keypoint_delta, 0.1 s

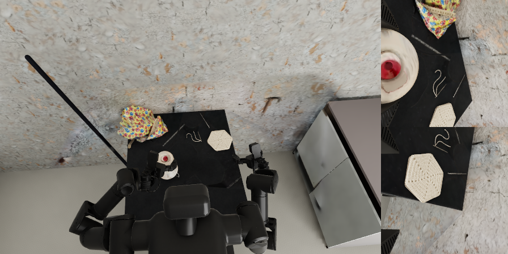R 272 1226 663, -28 60 75, 94 1 35, 108. L -164 1185 600, 23 61 76, 96 1 -30, 100. Camera 1360, -2 83 56, 100 2 0

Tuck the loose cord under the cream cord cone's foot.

L508513494486501503517502495
